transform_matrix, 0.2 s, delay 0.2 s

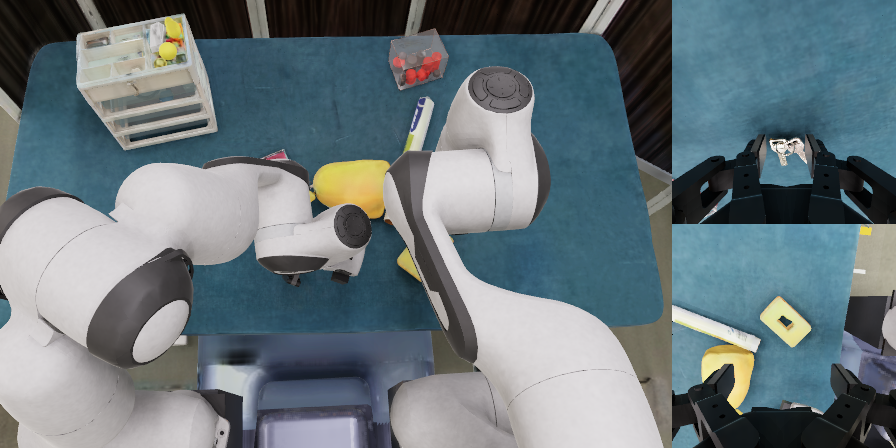R 329 -241 296, 0 -1 -100, -100 -4 1, 85. L 319 30 25, 12 35 -93, -95 31 0, 36. Camera -4 -40 1169, 32 -2 -95, -5 -100 1
right matrix: 0.043 -0.999 -0.005 0.329 -0.999 -0.043 -0.010 -0.241 0.010 0.005 -1.000 0.296; gripper: 0.085
left matrix: -0.289 -0.950 0.120 0.319 -0.882 0.312 0.352 0.030 -0.372 -0.004 -0.928 0.025; gripper: 0.036

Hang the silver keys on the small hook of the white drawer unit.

left matrix: -0.290 -0.949 0.121 0.319 -0.881 0.314 0.353 0.028 -0.373 -0.005 -0.928 0.023
